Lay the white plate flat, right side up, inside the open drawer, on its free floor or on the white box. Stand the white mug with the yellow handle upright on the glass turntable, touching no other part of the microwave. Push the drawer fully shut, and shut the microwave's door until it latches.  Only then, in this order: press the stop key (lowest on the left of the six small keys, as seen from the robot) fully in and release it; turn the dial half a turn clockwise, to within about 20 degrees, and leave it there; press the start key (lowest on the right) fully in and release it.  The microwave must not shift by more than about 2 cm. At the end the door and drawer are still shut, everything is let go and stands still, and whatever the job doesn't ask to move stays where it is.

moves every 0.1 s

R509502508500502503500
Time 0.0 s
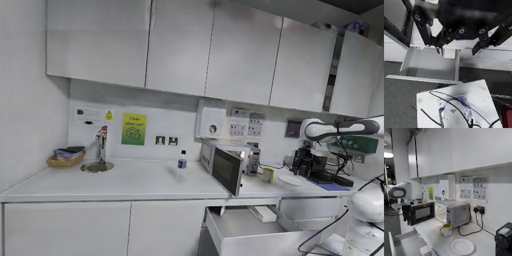C505 R672574468496600493406494468087e715496360

R517505516501504505500
R527507525501506509500
R533509531502507511500
R535510533502507511500
R535510534502507511500
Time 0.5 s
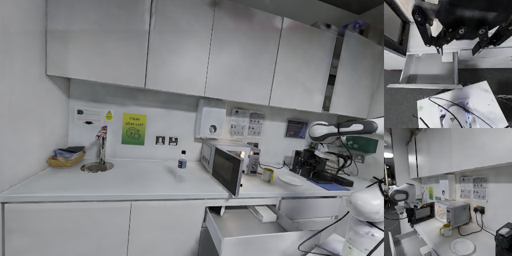C505 R682576477485599496404484476087e715494363

R534510535502506511500
R533508536502506511500
R533507538502507512482
R534506539502507512482
R535505540502507512486
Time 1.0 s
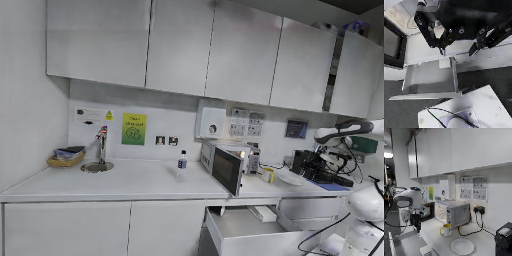C505 R695581488471596500405471485071e715492370

R536506540502507512491
R536506541502507511495
R535506542502507511500
R534506543502507511496
R535507543502507511500
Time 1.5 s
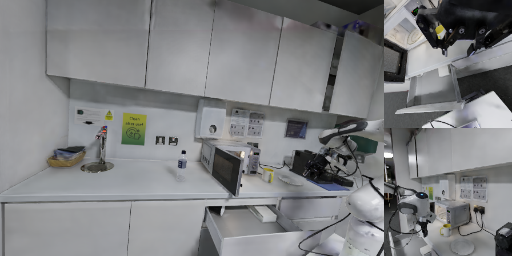C505 R708584499456590506410456495061e715488383

R536507543502507510500
R537508544502506510495
R538508544502506509495
R538508543501506509500
R539507542501506509495
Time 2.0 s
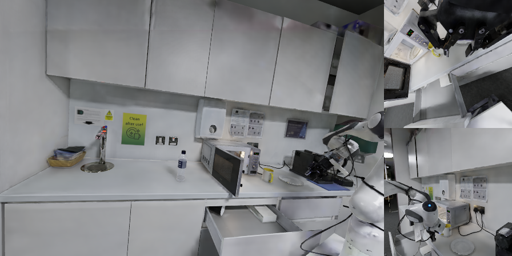C505 R720587512443581515419442504053e711486402

R539507542501505508495
R540508542501505507500
R541511542500504506495
R542513542500504506495
R543515541500504507500
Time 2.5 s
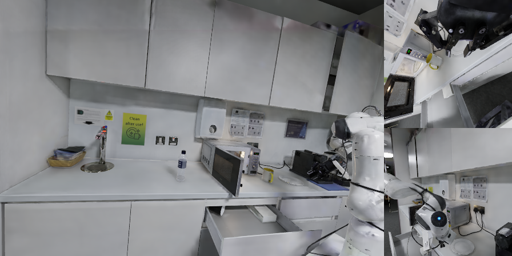C505 R732588524435573523427432510044e701490428

R542515540500505508495
R541514540501505509495
R540511539501505510500
R539509539501505510495
R539508539502505511495
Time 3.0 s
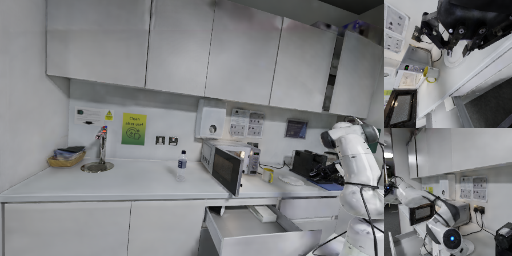C505 R748594538429563532438423515036e707505450

R536507538501505511500
R527505530500503508500
R520508527499503508500
R514508525499503508500
R511508524499503509500
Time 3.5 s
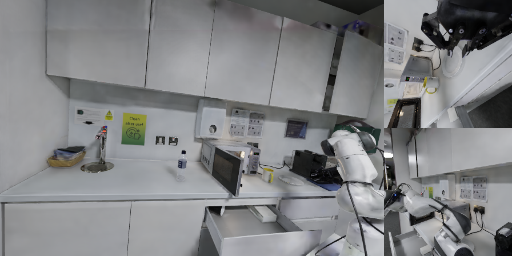C505 R756598547426555538448417518034e716515458

R510508521499503508500
R509505517499502507500
R506504514499501506500
R502502511499501505500
R500502510499501505500
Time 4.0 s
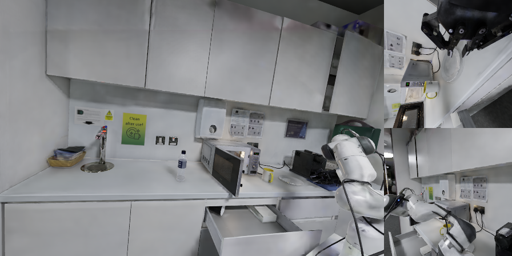C505 R759603550424551539453414520034e721521461

R498502509500501505500
R498502508500501505500
R499502507500500504500
R500499506500500504500
R501496506500500503500
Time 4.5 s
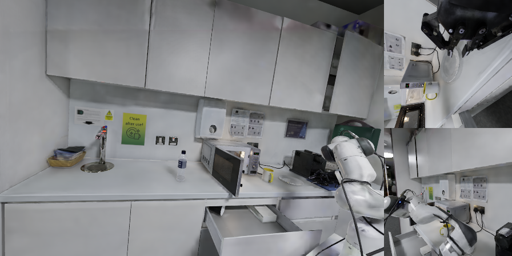C505 R758606551422549540456413521034e722523462

R501494506
R501493505
R501493505
R501493505
R501495504
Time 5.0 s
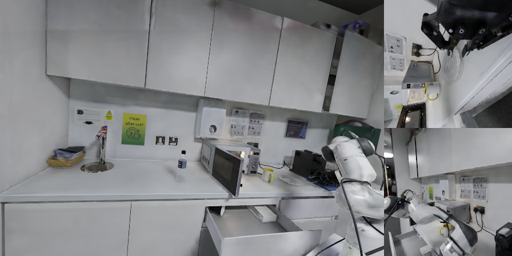C505 R758605552422548540457412521034e722524462

R501498503
hold
hold
hold
hold
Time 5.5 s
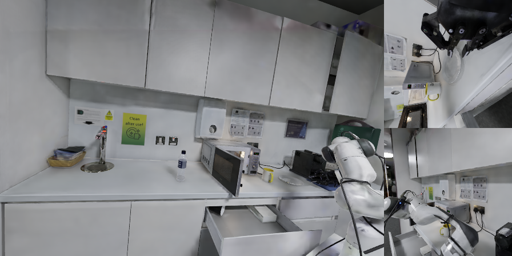C505 R758605553421547540458412521034e723525462

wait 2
R496508501
R492517504
R488526506
R486533508
R485528509
R484521509501501497500
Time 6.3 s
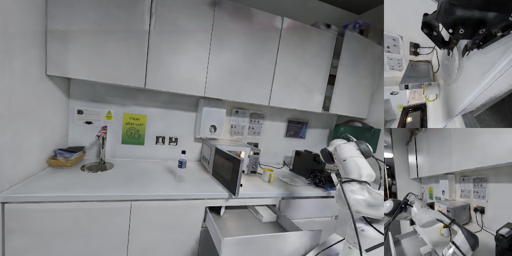C505 R753612555420545539460411522034e723528464

R484512509502501497500
R483507509502501496500
R483505508502501497500
R482504507501501497500
R487503504501502497500
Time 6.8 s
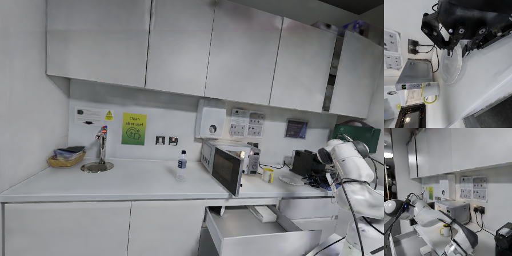C505 R747614559420546538459411521034e720529466

R492502501501502497500
R496501499501503498465
R497500498501503498465
R497499498501503498469
R497498498501502498480
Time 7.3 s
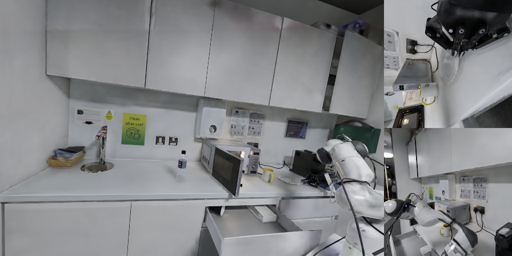C505 R747615560420547538458412522010e719528466

R496497498502502499490
R497498497501501499494
R498500497501501499494
R499502497501500499494
R499503498
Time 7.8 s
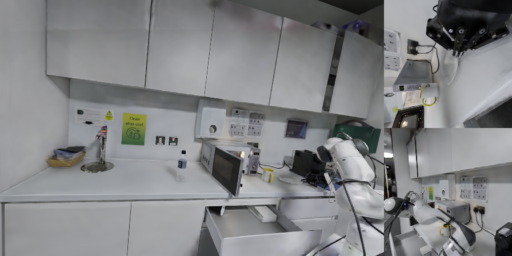C505 R746614560422547540458412521005e718525465

R500503498
R501503499
R501503499
R502493499
R504483498
R505469497
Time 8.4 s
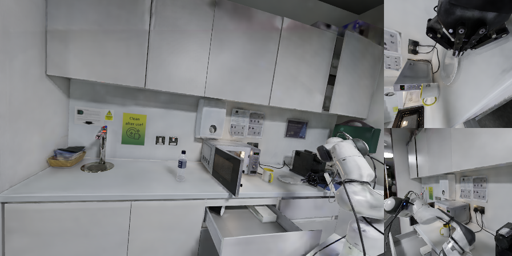C505 R745612560422547541458412520004e718525464

R507458496
R508456494
R507456494
R504466495497500502495
R501476495497500503495
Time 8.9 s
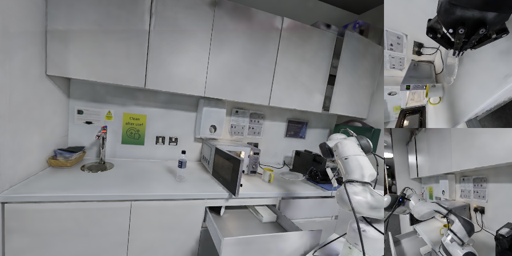C505 R748602559423548542455413519004e717520461

R499484495497499503495
R499488495497499503495
R499488495497499503495
R499488495498499503495
R500488496498499503495
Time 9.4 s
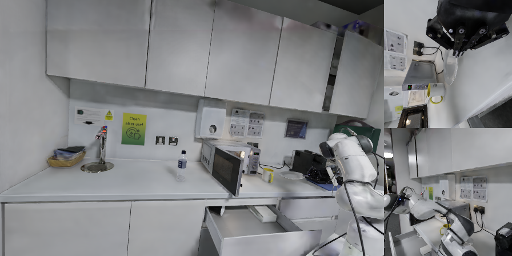C505 R747601559422548541457412521004e717519461

R501490497
R502493499
R502497501
R502500502
R501502502
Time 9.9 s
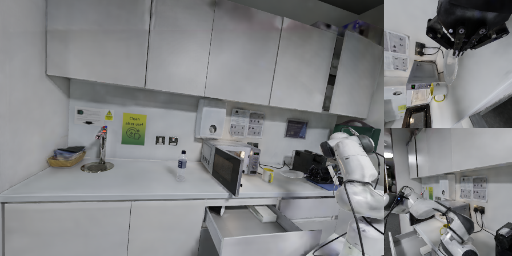C505 R748598558421547540458412521004e718519460

R500503502
R500503502
R500503502
R500503501
R500503501
R500503501
R500502501
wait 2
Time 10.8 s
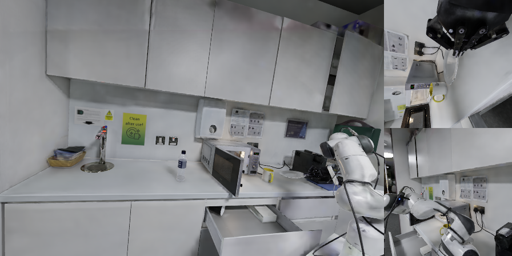C505 R748599558421547539458412522004e718519460

hold
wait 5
R502499488500498500495
R504498475500495500495
R506497461501492499495
R508496453502490499495
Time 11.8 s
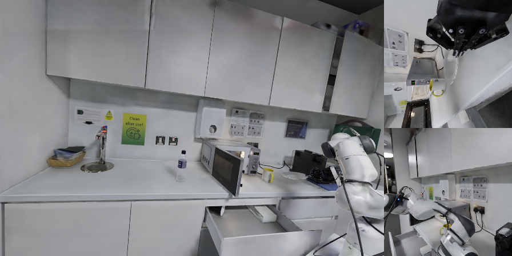C505 R749600552419547534457412521004e720519460

R507493449502490499495
R502492447502489499495
R497492446503489499495
R492492445503489500495
R491493459503492500495
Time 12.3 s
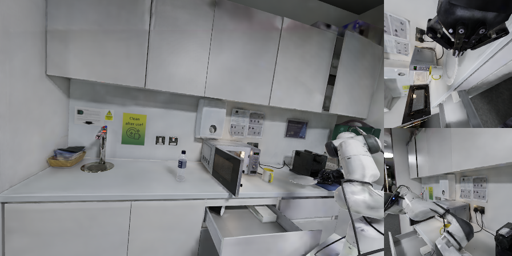C505 R752599534415548522454412515004e722517457

R483494461503492500495
R476495460503491500495
R469496455503490499495
R472496465503493500495
R466496468503493499495
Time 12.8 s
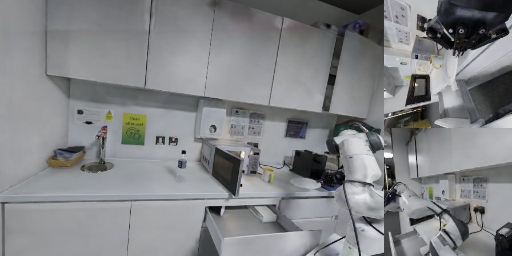C505 R746599522413548512453412510004e720512454

R460498470504493499495
R454500467503492498495
R462500474503495498495
R461501475504495498495
R459502473504495498495
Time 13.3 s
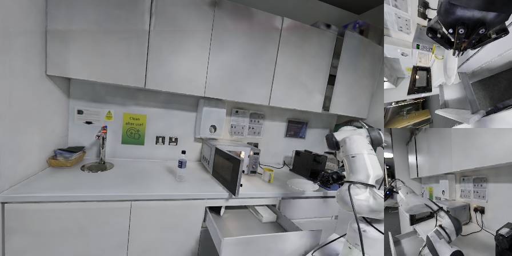C505 R734599515412548504452412506004e714506450

R455503470504494498495
R463502475504495498495
R461501474504495498495
R459502473504494498495
R454503469504493497495
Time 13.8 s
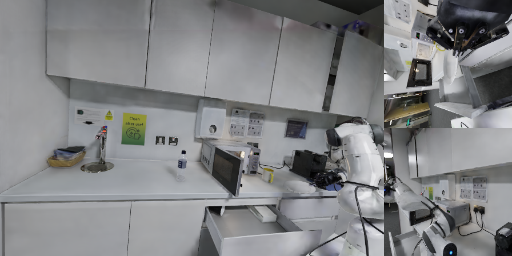C505 R723601509413549498451413502004e709501445

R462502474504495498495
R460501474504495498495
R458502472504494498495
R454503469504493498495
R462502474504494499495
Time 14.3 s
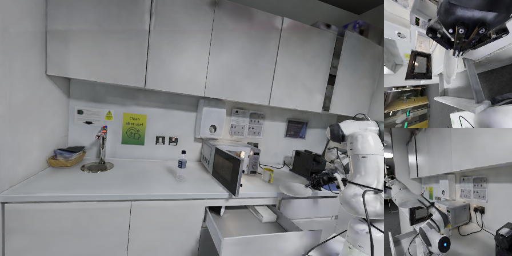C505 R709602501414550490450414498004e704495437

R460502473504494499495
R459502472504494499495
R454504469504493499495
R462502474504494499495
R461503473504494499495
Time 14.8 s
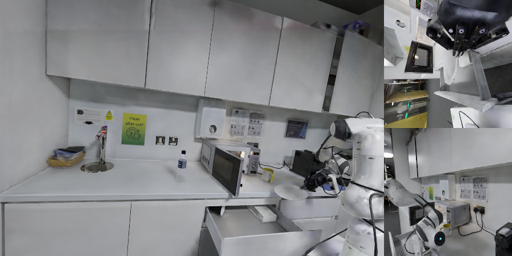C505 R696603494415551483450414493004e702492430

R459505472504494498495
R455506470503494498495
R463505474503495499495
R462507474502496499495
R461509474502497499495
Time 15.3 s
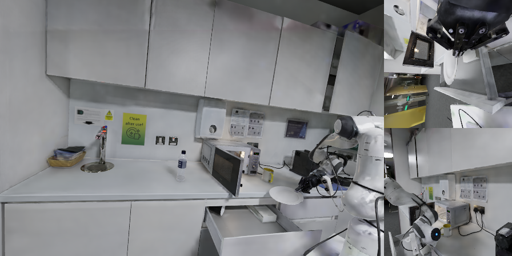C505 R683606488417552478450414488004e700489425

R456512472502497498495
R463509477502498499495
R461511479
R459513481502501500495
R455517480
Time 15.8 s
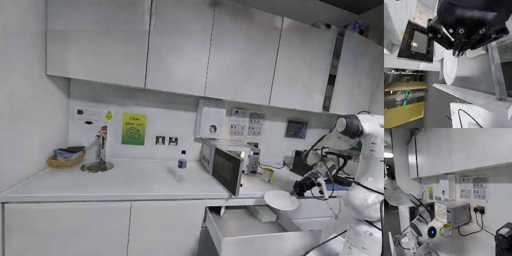C505 R671611482419553474449415485004e699488422

R463514482
R463517482
R463519483502502501495
R459523483503502501495
R468520484503501501495
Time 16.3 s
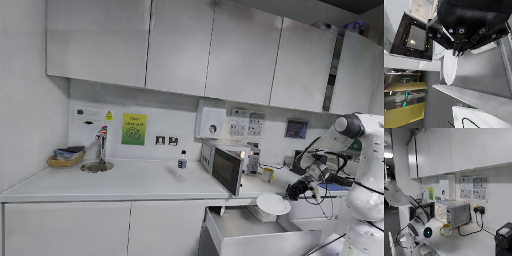C505 R659616479419553474449415486004e696488422

R468524484502501500495
R468528484502502500495
R464533484502503500495
R473528485
R473530483
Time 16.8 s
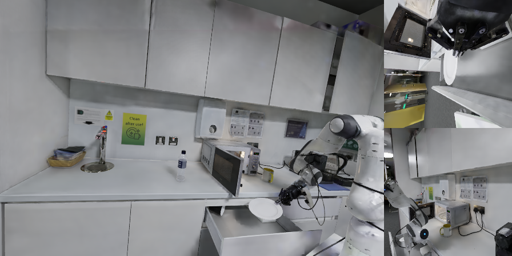C505 R646624475418552476450415487004e691490426

R471531484502502499495
R467534483503502499495
R475529484502501498495
R475531482
R474532483502501498495
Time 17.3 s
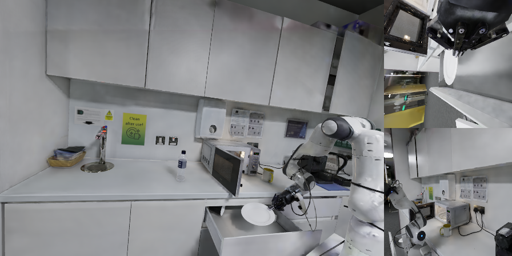C505 R634632472418552477450414488004e684492431

R470534484503502498495
R478529485502501498495
R478531485502501498495
R476533487502501497495
R472537487503502497495
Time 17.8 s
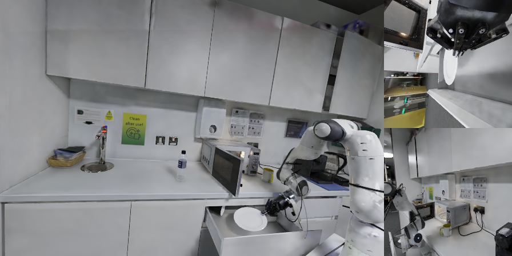C505 R624640469416551479451414489004e678496436

R472540486502501497495
R475543485502500497495
R483542488502500496495
R489541490503500496495
R493539492503500496495
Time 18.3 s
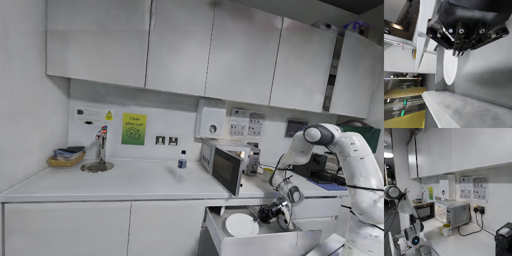C505 R612651465416550480451413490004e668504443

R495538493503499496495
R497537493502499496495
R498536492502499496495
R501528492503499496495
R504521492503499496495
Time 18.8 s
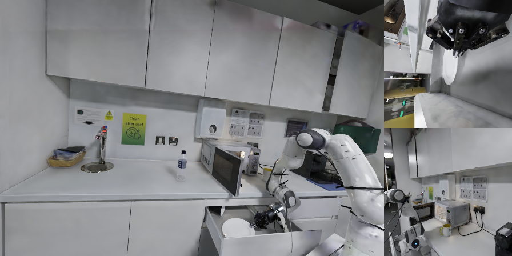C505 R608659465416550480451413490004e663511448

R507515492503499496526
R508513492502499496526
R509513491502499495524
R509513490502499495514
R509512491502499496505
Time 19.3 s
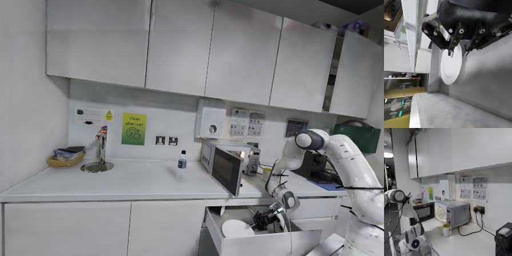C505 R608661465416551480450414489030e662512449

R509508493502500497500
R507504496
R506500499
R503498500
R501497501
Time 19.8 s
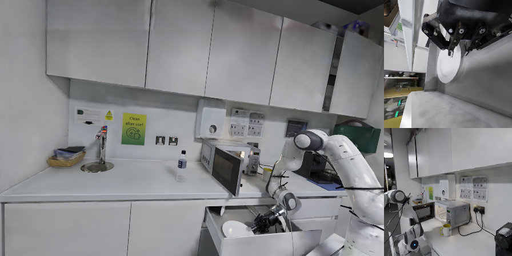C505 R610664463417553481448415488030e661513449

R500497500
R500497500
R509496502
R517495504
R523487503499499498500
R524479501498498497500
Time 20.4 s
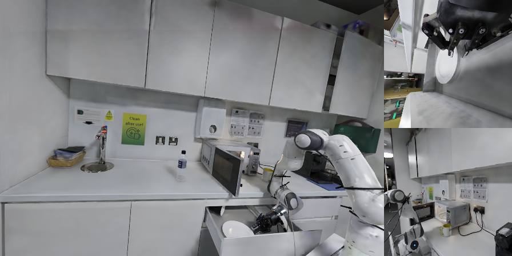C505 R614663465418555482447416487030e663511448

R518462496497497494500
R513449492495496492500
R507448491495496491500
R504451490496497492500
R504466491497498494500
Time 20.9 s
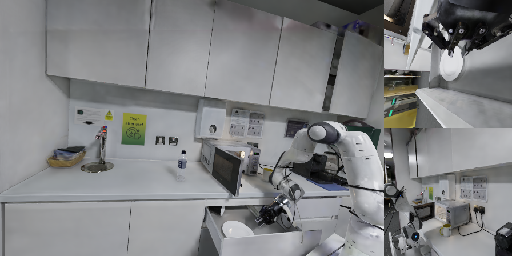C505 R617650464423560478441420487030e669500437

R504481492497499496500
R506492494497499497500
R506499496497499498500
R505501497497499498500
R504501498497499498500
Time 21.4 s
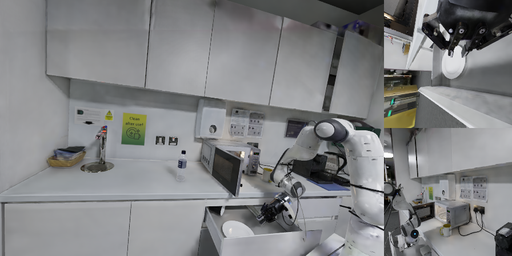C505 R618646462425562477439421488030e672496432

R502500500
hold
R500499502
R499499503
R499499503
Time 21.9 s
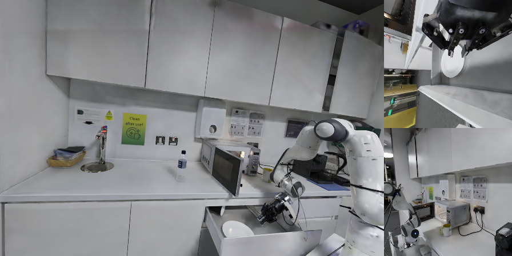C505 R618646461425562476438422489030e672496432

R499499503
R499500502
hold
hold
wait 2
R492494494500499497500
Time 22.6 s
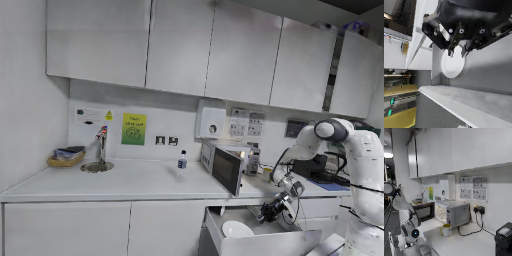C505 R618646462426562476438422489030e672495431

R483487487501499494500
R468476476501498488490
R456465464502497484490
R449457455502496482487
R449453451503496481494
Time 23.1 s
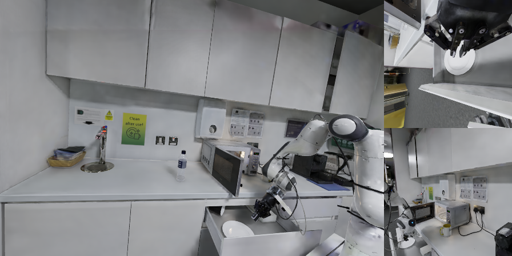C505 R604638455438574474426434486016e674491419

R458459453503496484490
R468468457503497486495
R476478461502497488500
R488490471501498491500
R489496468501497491500
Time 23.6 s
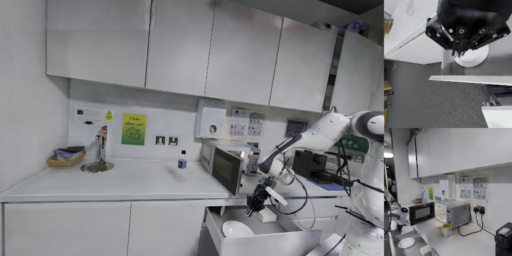C505 R590626442452584476417447480009e679486406

R487500464501495491500
R483500456501494490500
R485500464500495493500
R484501462500494494494
R484503461500493493494
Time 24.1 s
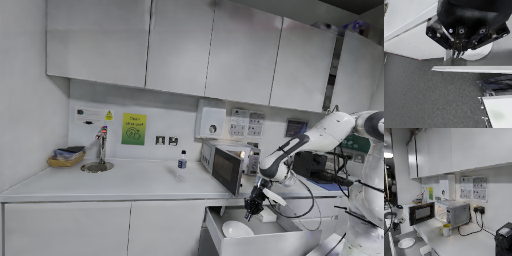C505 R585624431461589475414455475007e679486403

R482504456501492492500
R485505463500494494500
R484507461500494493500
R484510460500493492500
R481511455500492491490
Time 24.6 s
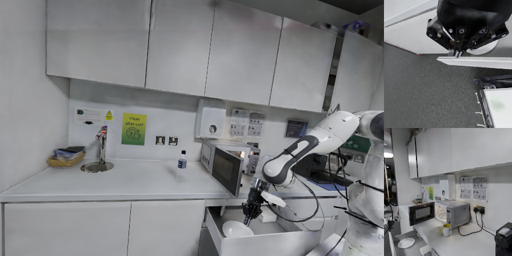C505 R579623418471592475414464465002e677486401

R484512463499494493497
R485524466499495493500
R486535470499495493500
R485543470499494493500
R487552480498496495500
